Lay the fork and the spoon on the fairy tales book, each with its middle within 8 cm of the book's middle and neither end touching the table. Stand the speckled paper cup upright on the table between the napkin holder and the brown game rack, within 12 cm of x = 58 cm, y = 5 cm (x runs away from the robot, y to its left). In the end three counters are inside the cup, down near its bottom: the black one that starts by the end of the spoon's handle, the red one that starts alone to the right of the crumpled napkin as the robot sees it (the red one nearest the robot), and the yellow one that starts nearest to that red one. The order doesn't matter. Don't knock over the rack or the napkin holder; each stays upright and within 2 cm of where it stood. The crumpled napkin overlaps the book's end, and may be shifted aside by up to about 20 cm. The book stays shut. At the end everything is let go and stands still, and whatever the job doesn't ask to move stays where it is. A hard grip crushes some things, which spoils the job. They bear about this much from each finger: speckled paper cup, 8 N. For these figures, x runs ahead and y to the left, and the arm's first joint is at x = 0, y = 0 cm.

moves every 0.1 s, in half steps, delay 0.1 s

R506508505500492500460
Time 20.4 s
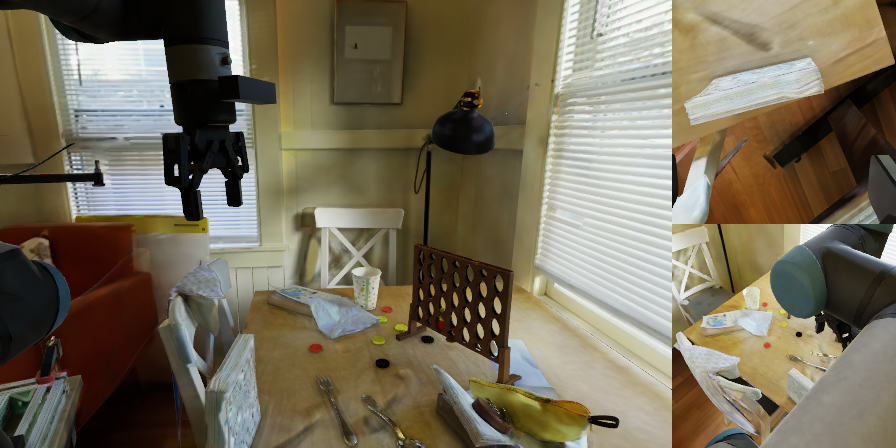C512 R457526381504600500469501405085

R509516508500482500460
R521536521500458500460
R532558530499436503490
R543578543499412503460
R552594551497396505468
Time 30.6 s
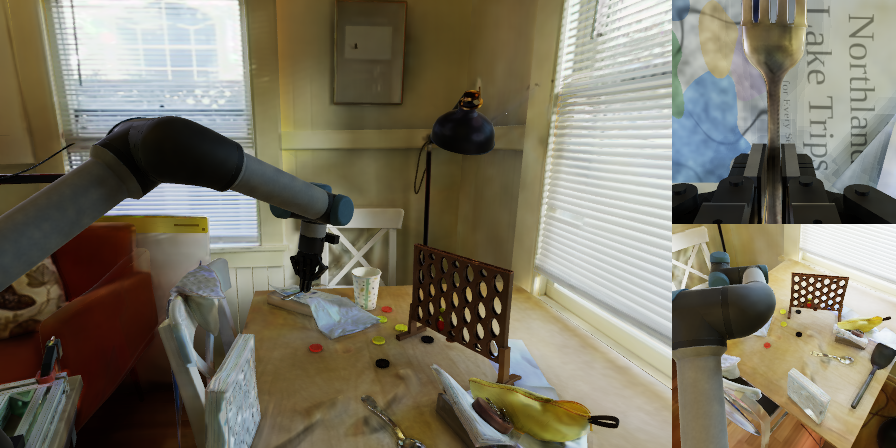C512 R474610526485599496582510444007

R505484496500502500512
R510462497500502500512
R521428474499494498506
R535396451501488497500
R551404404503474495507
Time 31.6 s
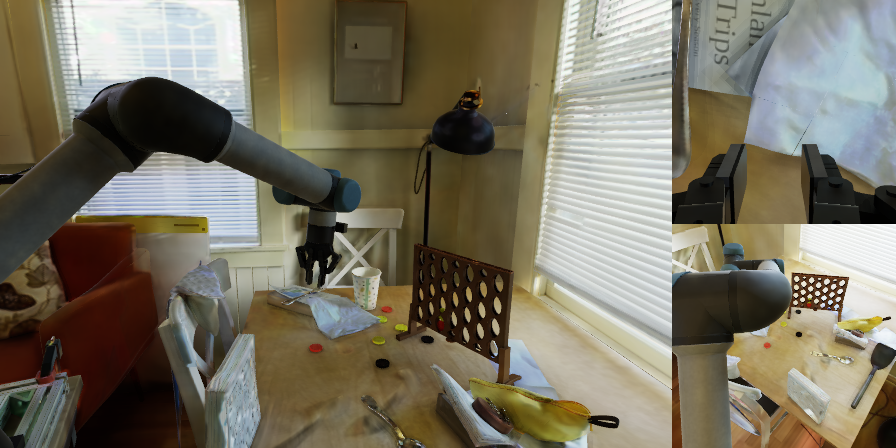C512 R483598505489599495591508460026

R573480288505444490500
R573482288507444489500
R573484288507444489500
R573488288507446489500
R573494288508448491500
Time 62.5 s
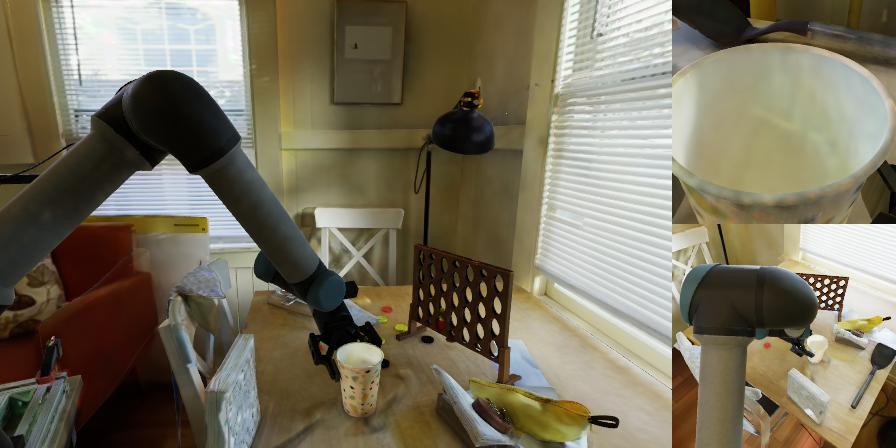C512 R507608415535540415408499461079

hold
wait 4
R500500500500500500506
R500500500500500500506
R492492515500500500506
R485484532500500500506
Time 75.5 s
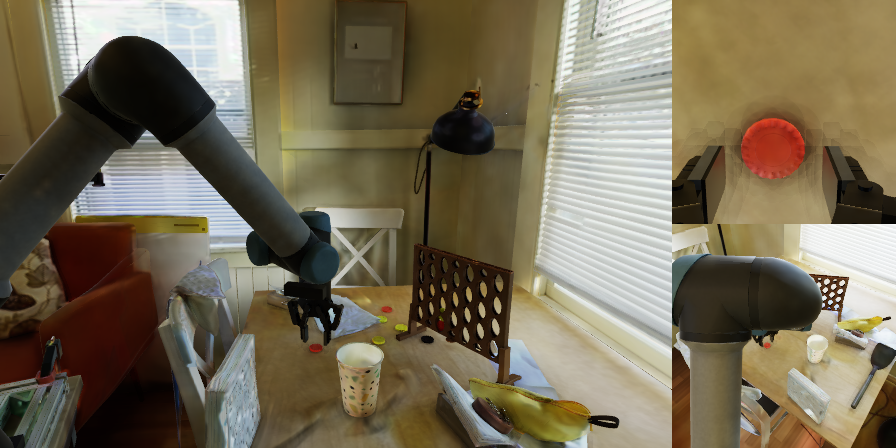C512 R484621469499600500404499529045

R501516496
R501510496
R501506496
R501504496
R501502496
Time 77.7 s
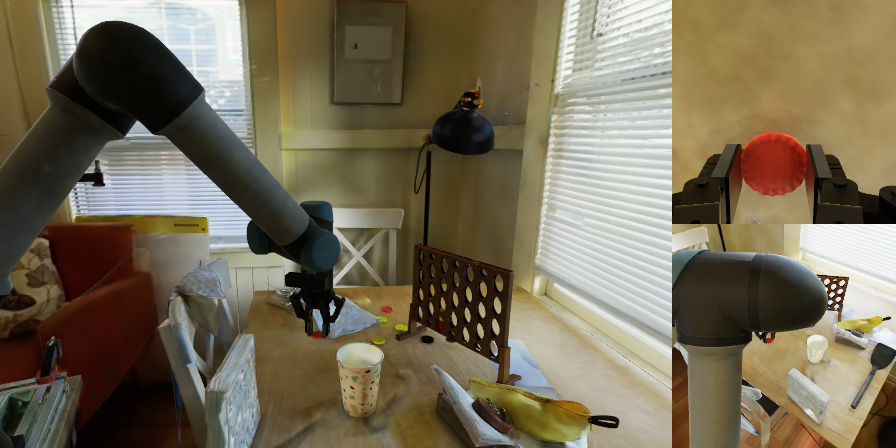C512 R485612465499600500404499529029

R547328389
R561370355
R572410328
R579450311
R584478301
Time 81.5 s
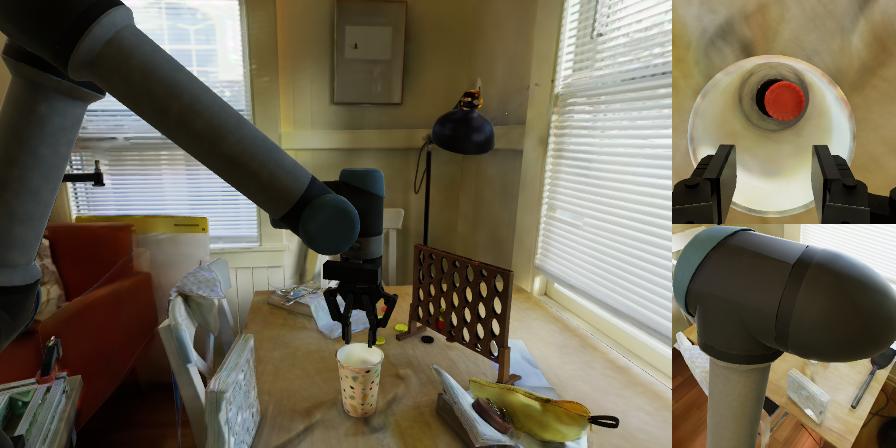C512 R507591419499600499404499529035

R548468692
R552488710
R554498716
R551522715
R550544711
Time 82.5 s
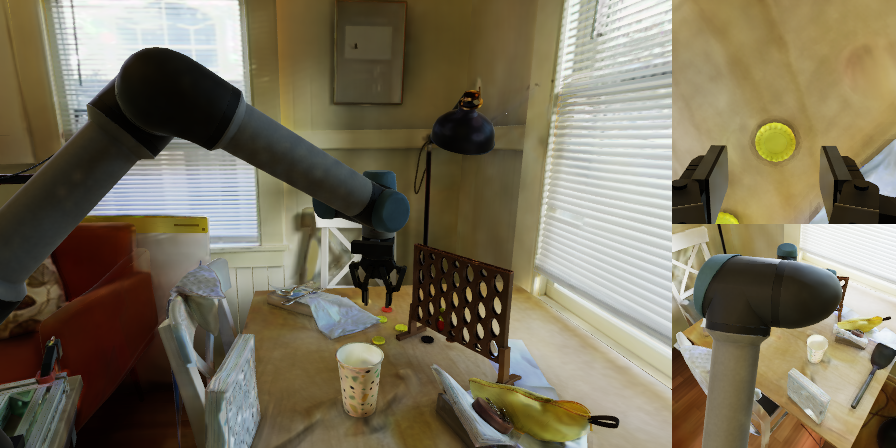C512 R521600472499600499404499529044

R509602535
R506566519
R504538511
R502518508
R502506506
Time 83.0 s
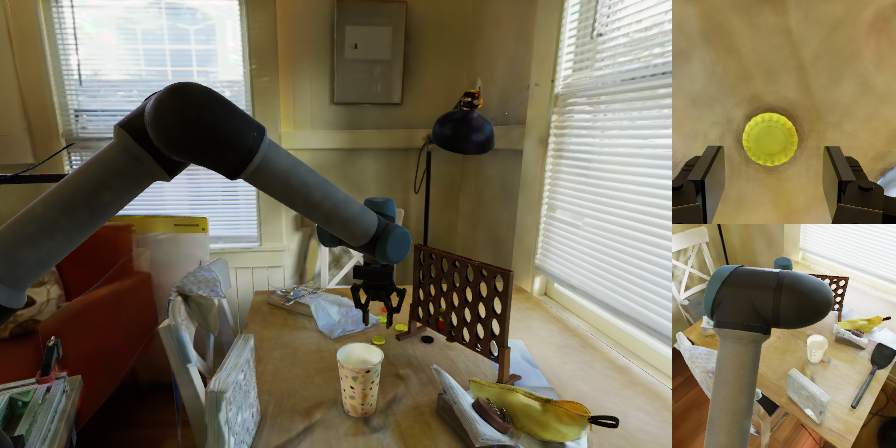C512 R522614477499600500404499529045

R501500504
R501496504
R501494502
R500494500
R500496500
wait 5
R504518499
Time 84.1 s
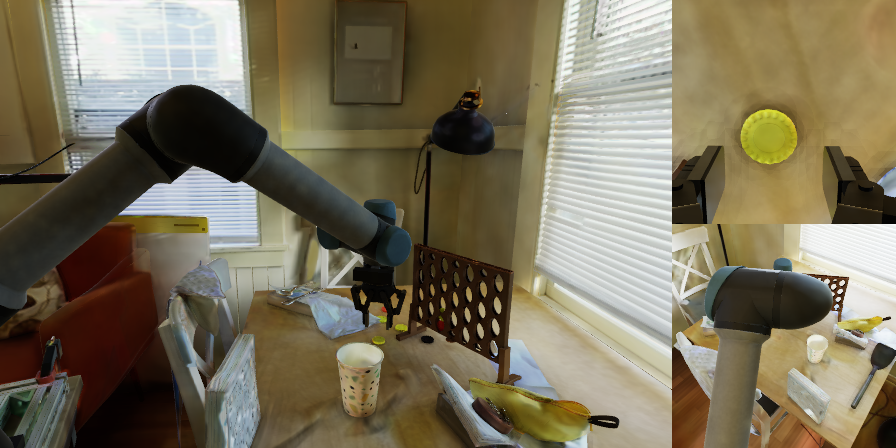C512 R522615478499600500404499529045

R507538496
R507548496
R507556496
R505550496
R503542495
R501530496
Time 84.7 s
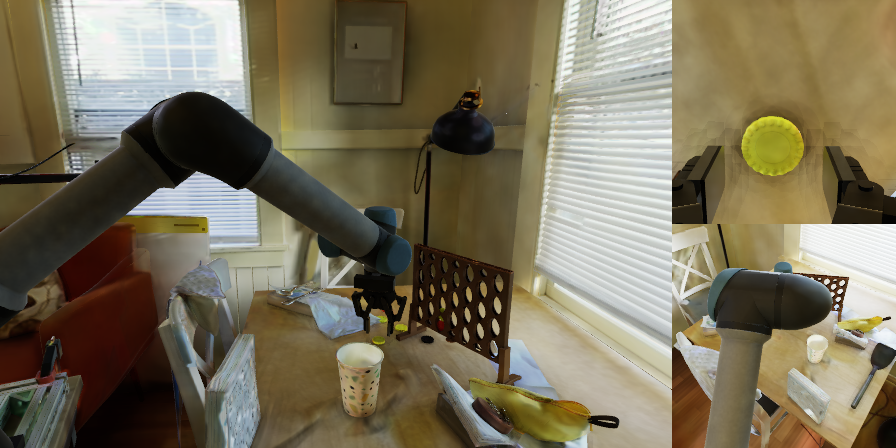C512 R522620478500600500404500529045

R501522496
R501516496
R501514496
R501512496
R501510496
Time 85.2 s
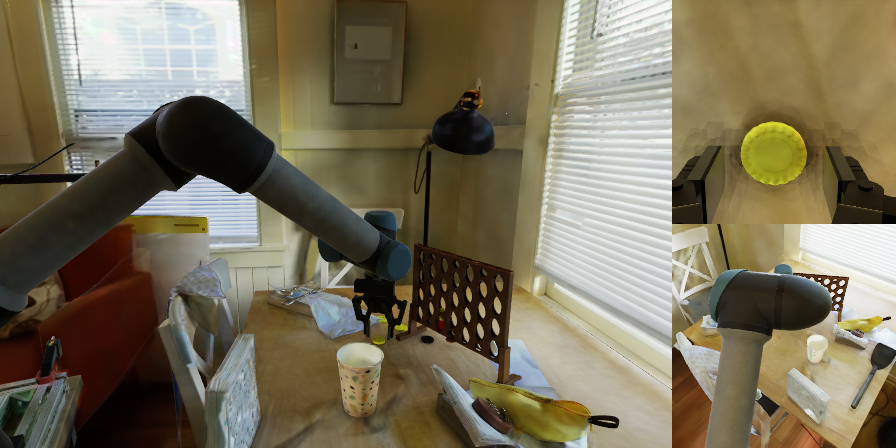C512 R523622478500600500404500529045

R499506498
hold
hold
hold
hold
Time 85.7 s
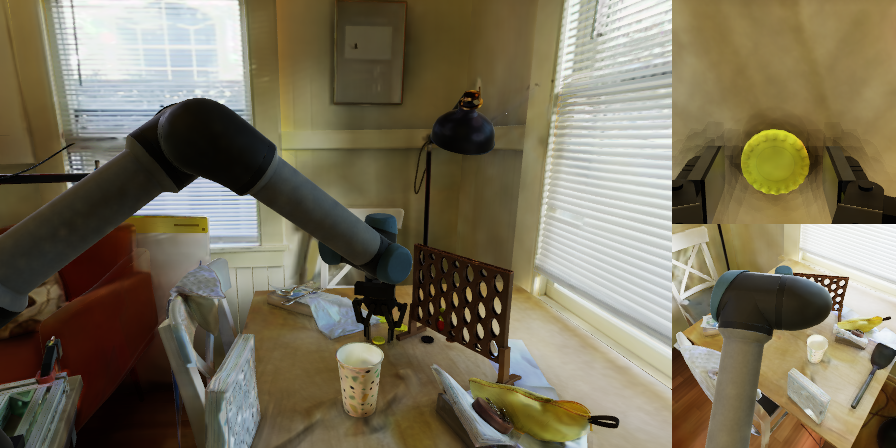C512 R523624477499600500404499529045

hold
R500498500500500500460
R500498500500500500460
R500498500500500500460
hold
R498482494500500500467
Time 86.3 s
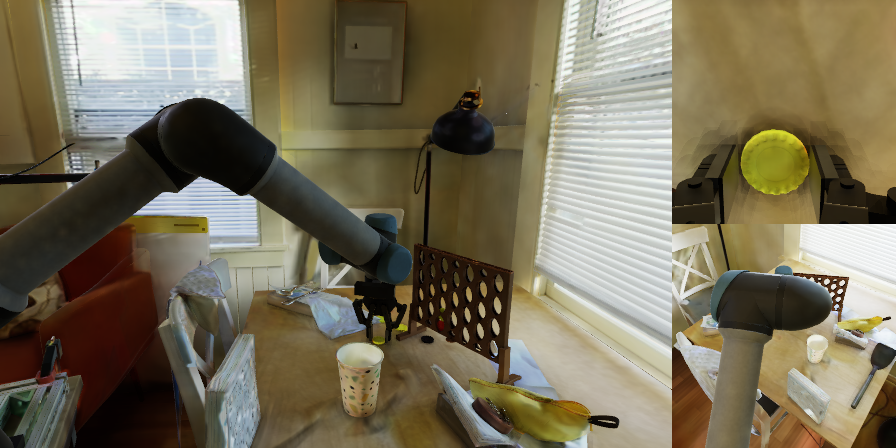C512 R523624477499600500404499529031

R497468490500500500471
R495428477500500500471
R492392467500500500471
R490356455
R487332445
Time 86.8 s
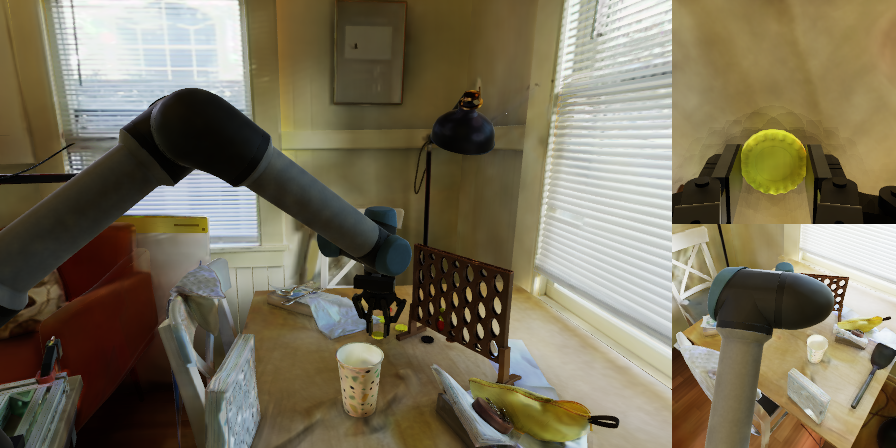C512 R522617475499600500404499529029

R482326424
R476326405
R468358372
R461388344
R455428323
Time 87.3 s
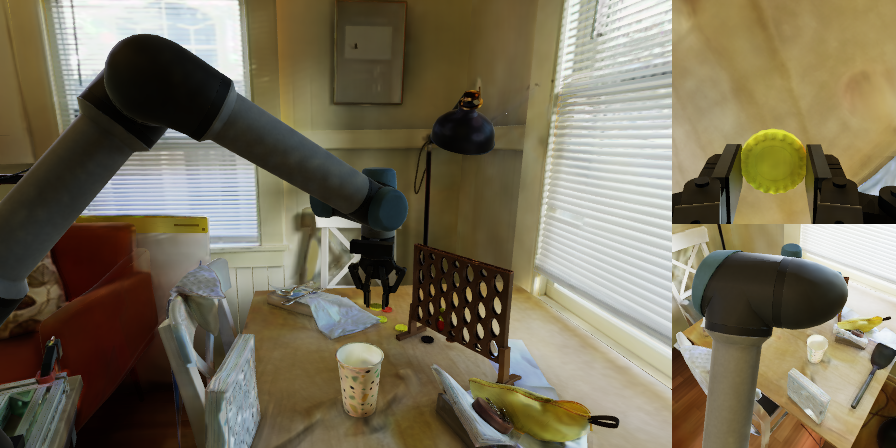C512 R519594463499600500404499529029

R450460310
R449482304
R448496302
R453506320
R457514337
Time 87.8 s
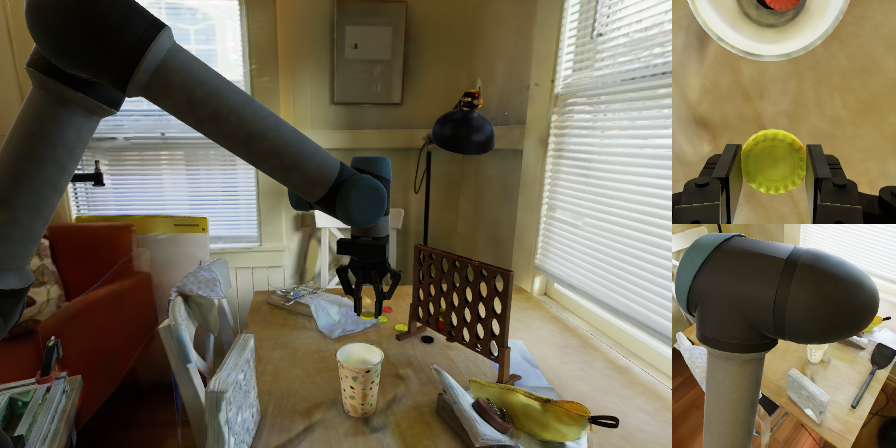C512 R511588435498600500404499529029

R468524378
R479532414
R488526447
R495518472
R500508485
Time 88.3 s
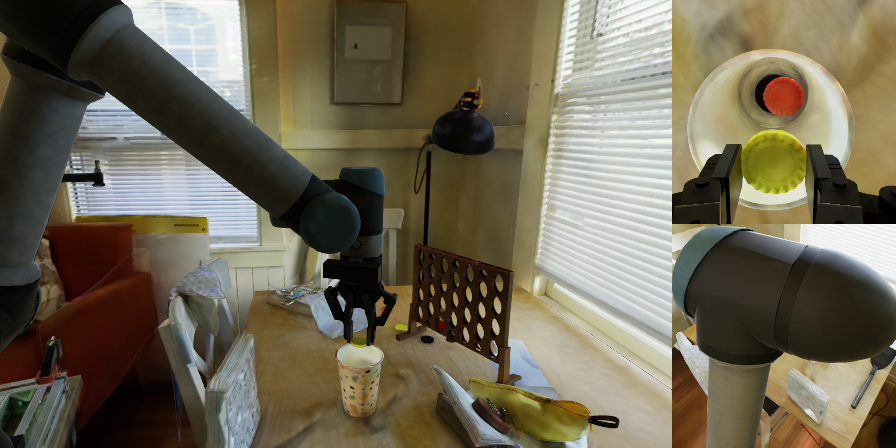C512 R506592417498600500404499529029

R502502493
R503498497
R504498499
R502496499
hold
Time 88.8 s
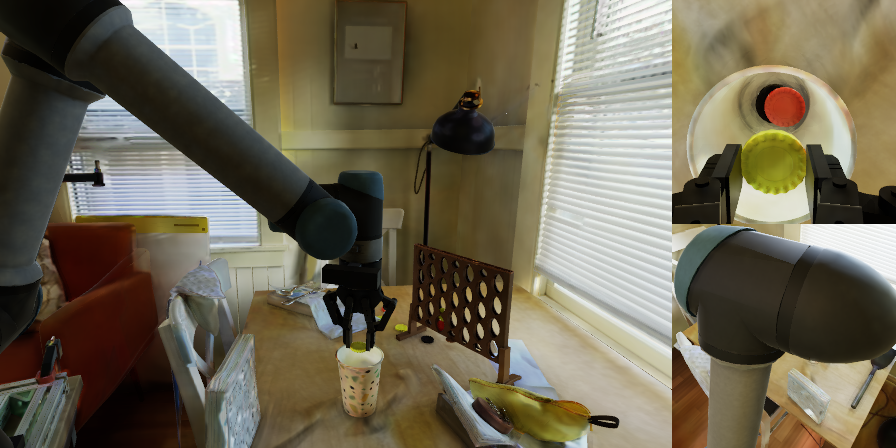C512 R506593416499600500404499529029

hold
hold
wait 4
R500520500
R500540500
R500550500
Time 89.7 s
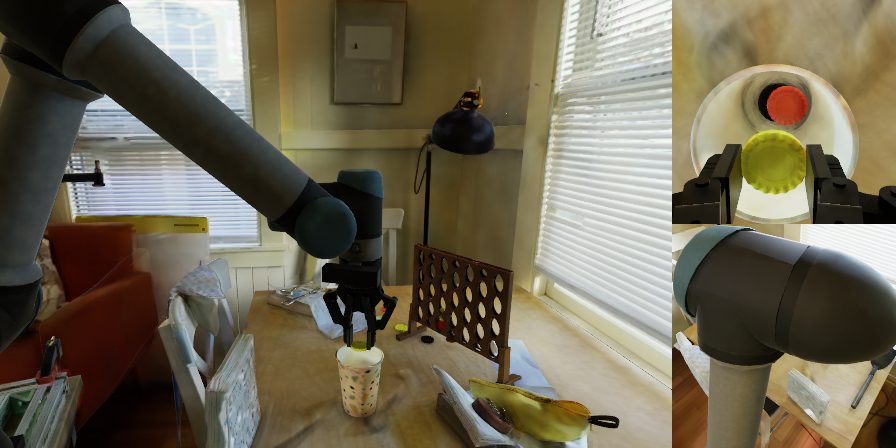C512 R507593416500600500404500529029

R500556500
R500548500
R500540500
R498528501
R498520501
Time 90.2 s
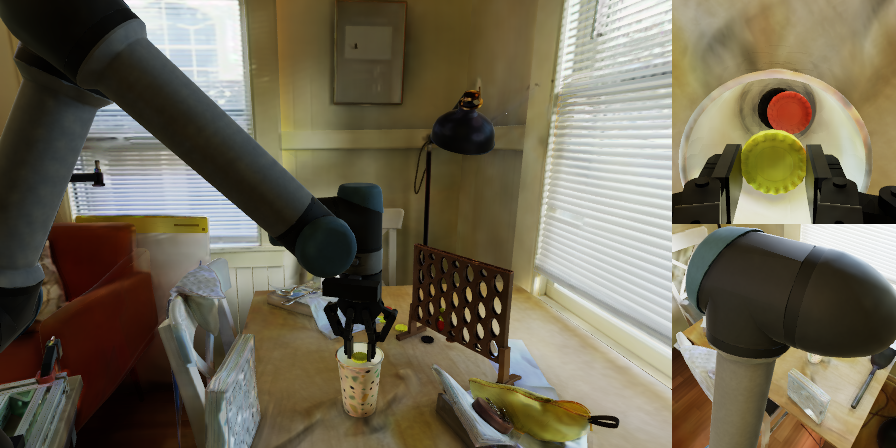C512 R507599416500600500404500529029

R498514501499500503514
R498510501499500503506
R498494501499500503506
R498478501500500500506
R500440500500500500505
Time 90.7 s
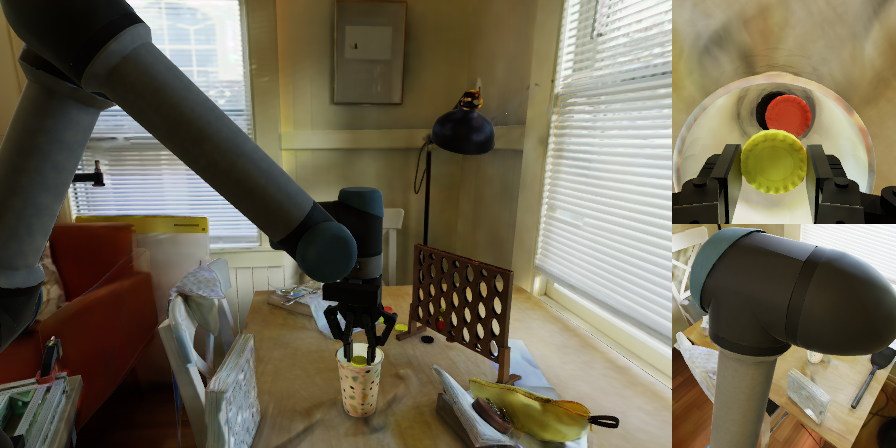C512 R507600416499600500404499529034

R501404502
R503376501
R503360501
R503366501500500500525
R503378501500500500525
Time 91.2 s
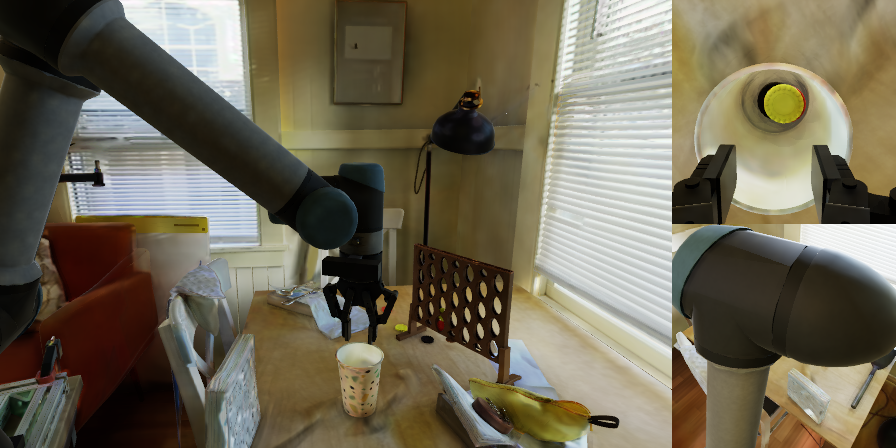C512 R506588416499600500404499529035

R501406502499500498525
R501430502501500497525
R501454502501500497514
R501470502
R503480501
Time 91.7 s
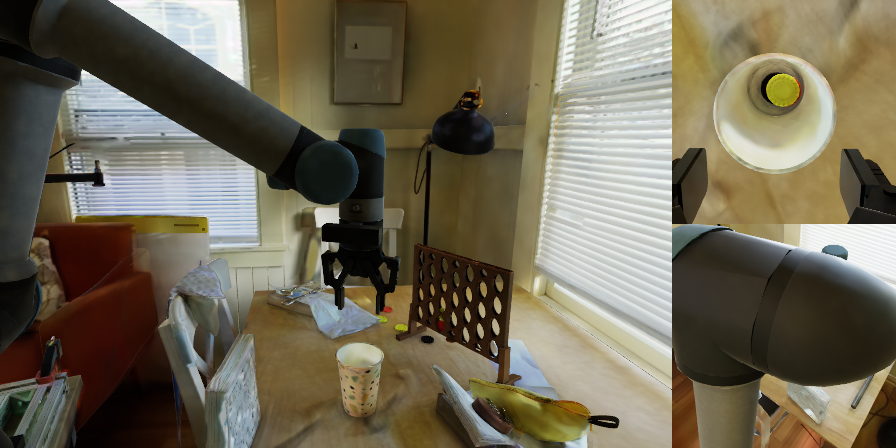C512 R506576416499600500404499529060

R503486501
R503488501
R503490501
R502494499
hold
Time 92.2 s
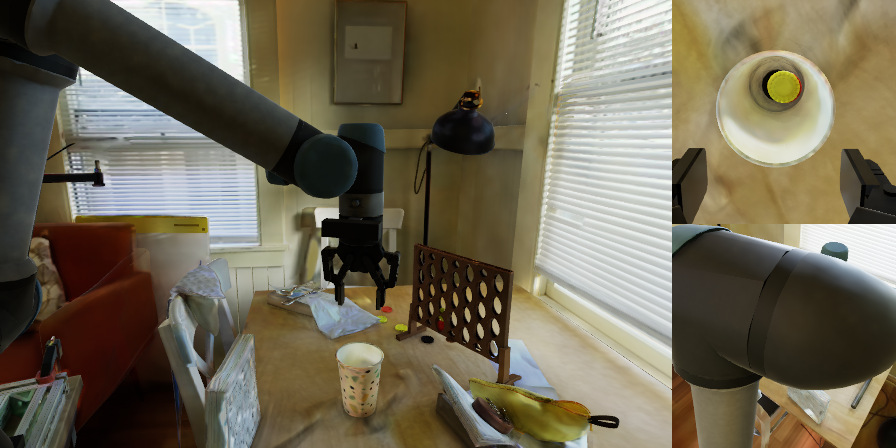C512 R506574416499600500404499529060

hold
hold
hold
hold
hold
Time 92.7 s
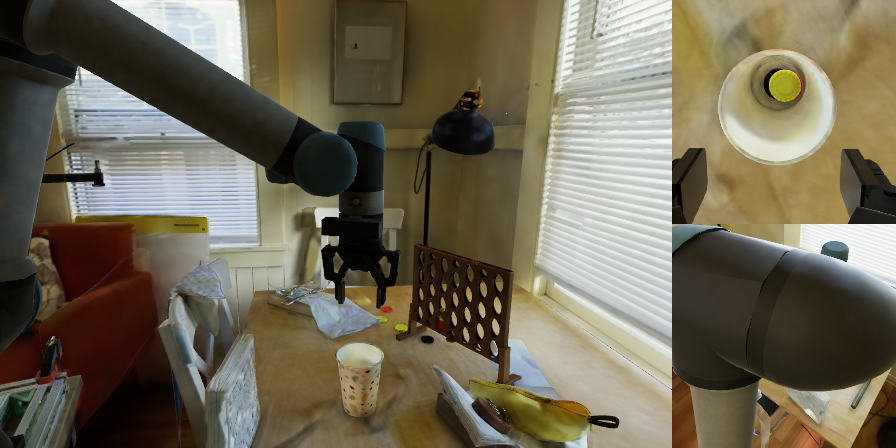C512 R507573416499600500404499529060

hold
hold
hold
hold
hold
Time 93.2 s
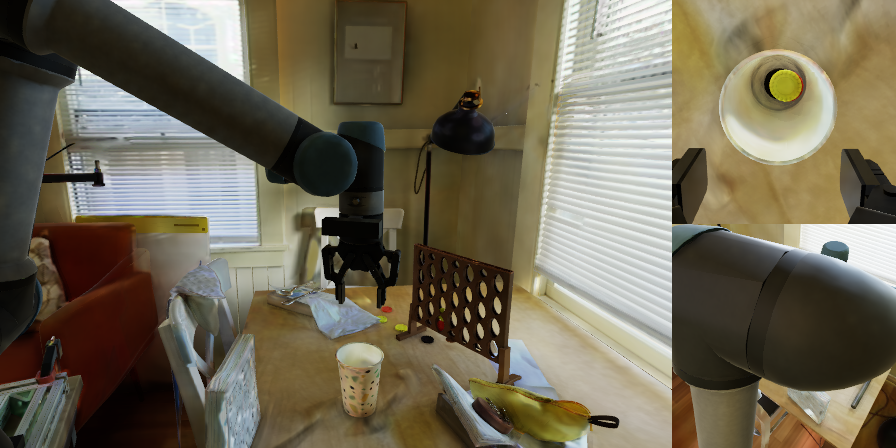C512 R507573416500600500404499529060

hold
hold
hold
hold
hold
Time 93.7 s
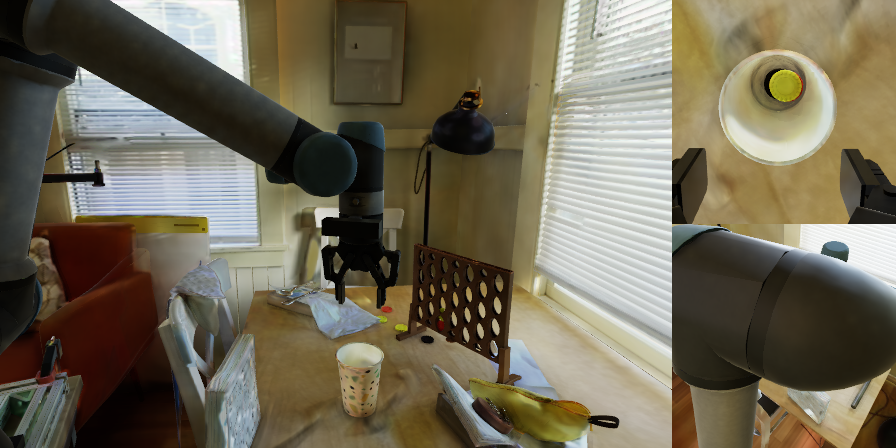C512 R507573416499600500404499529060

done
